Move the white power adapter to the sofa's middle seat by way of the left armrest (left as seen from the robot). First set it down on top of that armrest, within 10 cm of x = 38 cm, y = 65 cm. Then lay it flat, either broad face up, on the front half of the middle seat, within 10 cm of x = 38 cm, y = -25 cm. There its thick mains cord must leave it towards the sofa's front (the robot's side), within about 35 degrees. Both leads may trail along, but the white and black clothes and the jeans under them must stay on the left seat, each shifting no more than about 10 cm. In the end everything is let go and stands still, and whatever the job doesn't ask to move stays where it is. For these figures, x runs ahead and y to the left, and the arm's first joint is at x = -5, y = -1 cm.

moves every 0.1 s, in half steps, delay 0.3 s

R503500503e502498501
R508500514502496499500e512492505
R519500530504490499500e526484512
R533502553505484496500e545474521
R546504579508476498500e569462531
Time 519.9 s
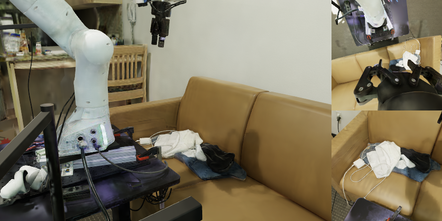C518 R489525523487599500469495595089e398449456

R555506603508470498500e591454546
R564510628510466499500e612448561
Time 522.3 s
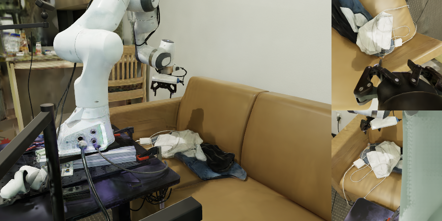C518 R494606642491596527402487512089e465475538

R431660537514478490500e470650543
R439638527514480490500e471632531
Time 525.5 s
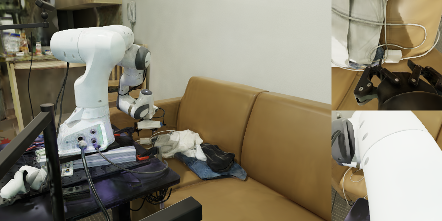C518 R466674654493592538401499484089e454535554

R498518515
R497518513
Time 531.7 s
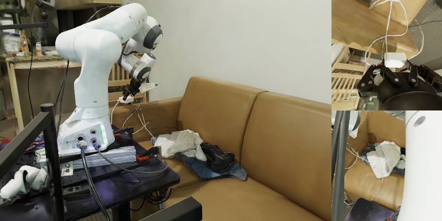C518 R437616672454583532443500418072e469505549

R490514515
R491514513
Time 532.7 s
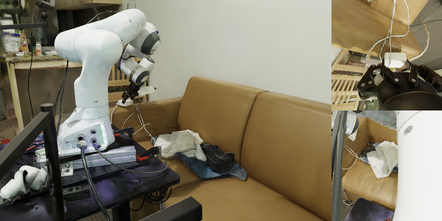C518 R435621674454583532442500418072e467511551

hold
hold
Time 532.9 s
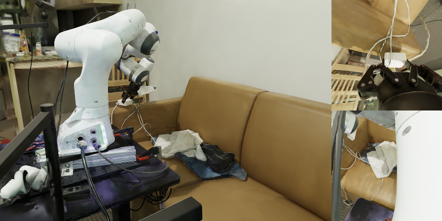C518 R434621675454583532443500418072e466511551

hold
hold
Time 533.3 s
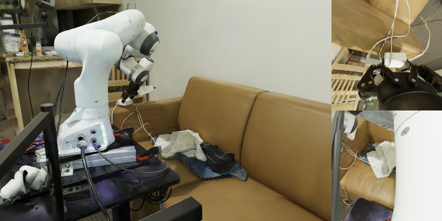C518 R434621675454583532443500418072e466511551

R499508498
R499514498
R499514498
R500518500
R499520502
R499518502
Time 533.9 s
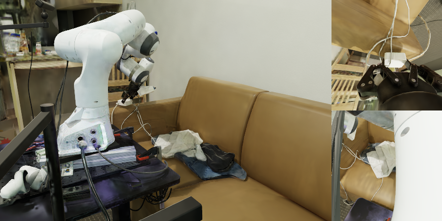C518 R434622675454583532443500418072e466512551

R499520502
R499520502
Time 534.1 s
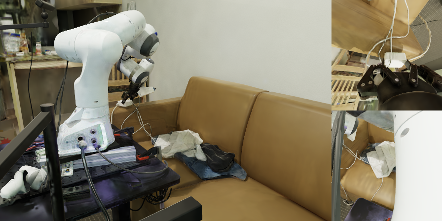C518 R434623675454583532442499418072e466513552

R499516502
R499514504
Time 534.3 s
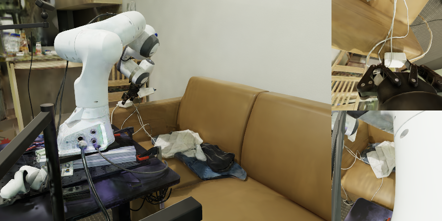C518 R434624675453583532442499418072e466514552

R499508504
R499506504
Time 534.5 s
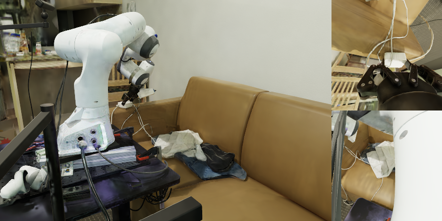C518 R434625675453583532442499419072e466514552

R499506502502498499518
R501506502502498499518
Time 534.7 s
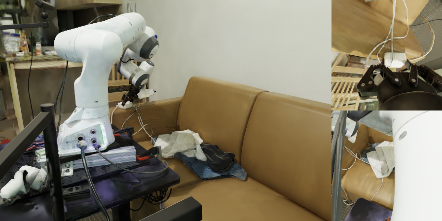C518 R434626675453582532442499419072e465515552

R501506502502498499518
R500506500502498499512
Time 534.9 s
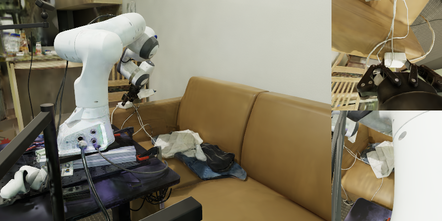C518 R434626675453582532442499419072e465515552

R499506498
R499506496
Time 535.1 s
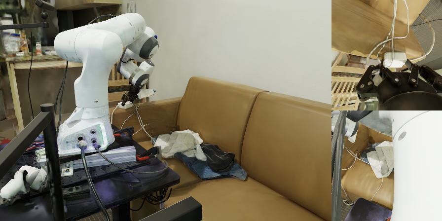C518 R434626675453582532442499418083e465515552

hold
hold
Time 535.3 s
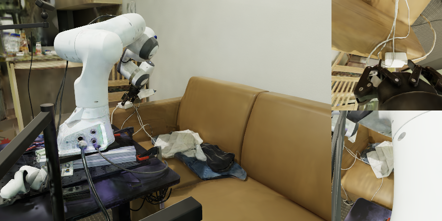C518 R434626676453582532443500418089e465516552

hold
hold
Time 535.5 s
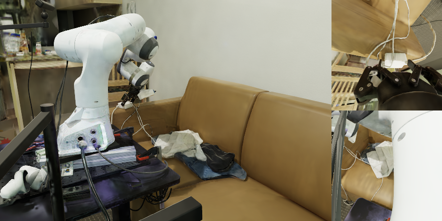C518 R434627675453582532443500418089e465516552

hold
hold
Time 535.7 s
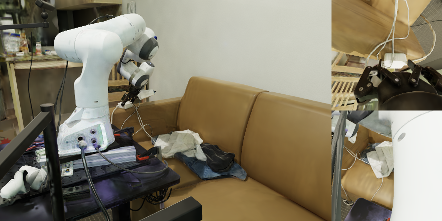C518 R434627675453582532443500418089e465516552

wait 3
R500498500500502500460
R500498500500500500460
R499498498500500500460
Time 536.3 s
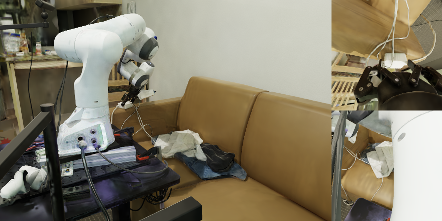C518 R434627675453582532443500418089e465516552

R499498498500500500460
R499498498500500500460
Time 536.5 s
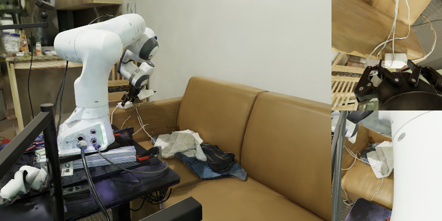C518 R434627676453582533443500418079e465516552

R499498498500500500460
hold
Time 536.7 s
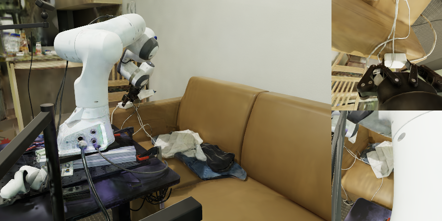C518 R434627676453582533442500418072e465516552

hold
hold
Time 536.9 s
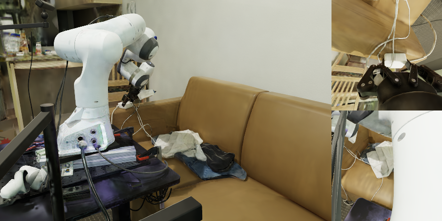C518 R434627676453582533442500418072e465516552

hold
R515458477
R530418459
R549418437
R561428419
R566450406
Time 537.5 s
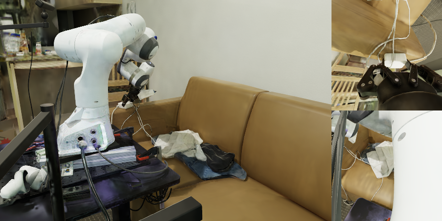C518 R435626675454582533442500418072e466515552

R548470419
R541484423499502502490
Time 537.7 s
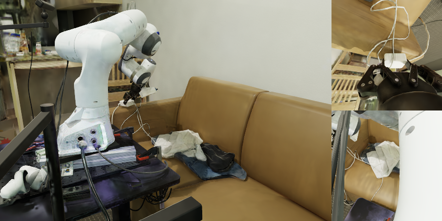C518 R439622673454582534442501419072e469510550

R538488427
R542488426501504502490
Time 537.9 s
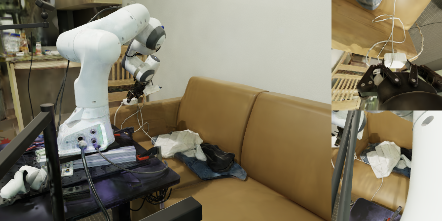C518 R445619667455583533442501419072e474504546

R535484437
R540482435501504504490
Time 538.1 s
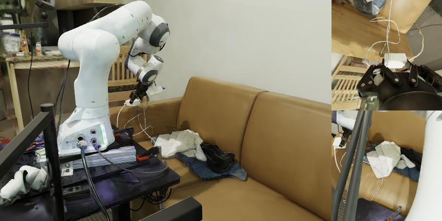C518 R449619662455583533441500419072e478501543

R544480434501506504490
R549480429501506504490
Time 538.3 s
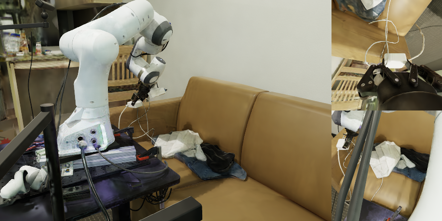C518 R453621657455583534440500420072e481500540

R540480440
R541480437501504502490
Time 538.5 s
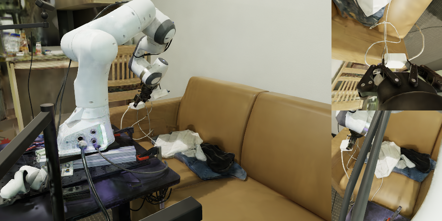C518 R457622652456583534439500421072e484499538

R543478437502506501490
R548480433502506501490
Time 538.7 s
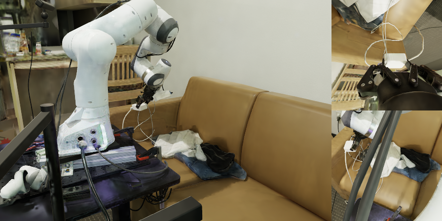C518 R461622648456583535437500422072e487497534

R536478443
R540478440501504502490
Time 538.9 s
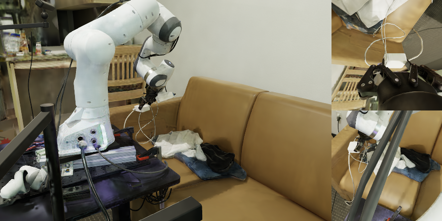C518 R466623643456583536436500423072e490496531

R543478438502506501490
R549480435502508501490
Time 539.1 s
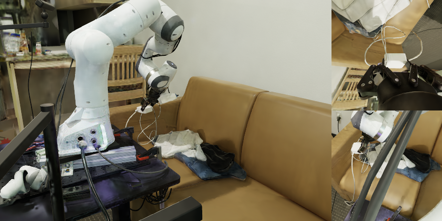C518 R470624638457582537435500424072e493495528

R539478446502506501490
R541480443502506501490
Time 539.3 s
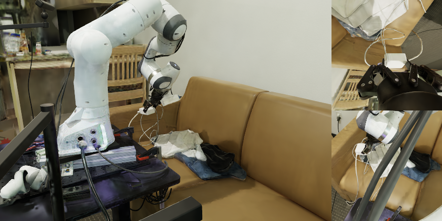C518 R474624634457582537434500425072e495494525

R544480442502506501490
R549482437502508501490
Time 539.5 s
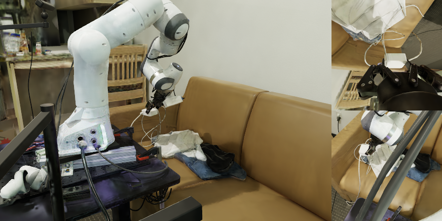C518 R478625629458582538432500427072e497494521

R540480448502506501490
R541482445502506501490
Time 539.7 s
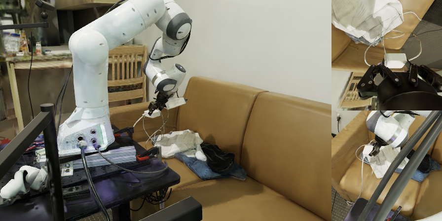C518 R482626625459582539430500428072e500493517

R543482443502506501490
R548484439502508501490
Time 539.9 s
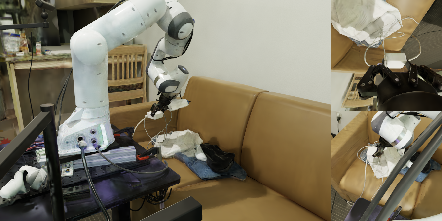C518 R485627621460582540429500429072e501493515

R540482450502506501490
R542484447502506501490
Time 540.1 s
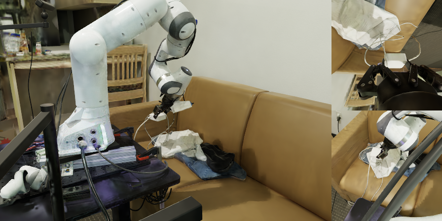C518 R490628615460582541427499431072e503493510

R544486447502506501490
R548490441504508501490
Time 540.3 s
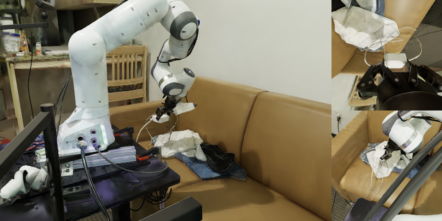C518 R494629611461582542426499433072e505493507

R539488452504506499490
R542492447504506499490
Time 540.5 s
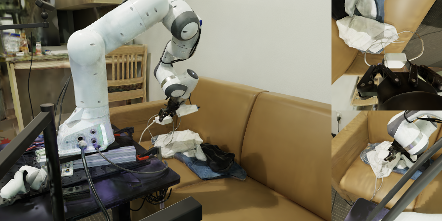C518 R498630606462582543424499434072e507493503

R544496447502508501490
R548502441502508501490
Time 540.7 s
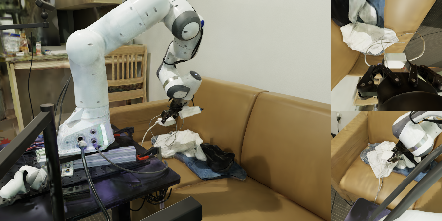C518 R502630601463582544423499436072e508493499

R541500454502506501490
R543504451504506501490
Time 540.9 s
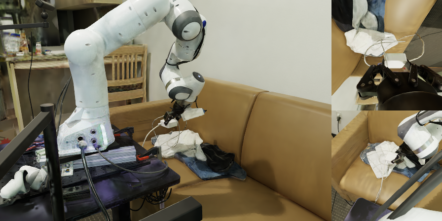C518 R505631597464582545422499438072e509493495

R542506449504506501490
R547512444504508501490
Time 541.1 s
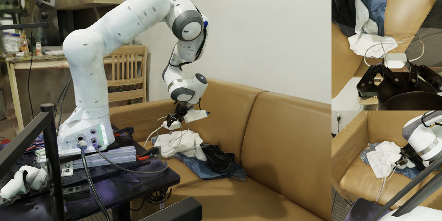C518 R509632592465582545420499440072e510493492

R538510457505506503490
R541512454505506503490
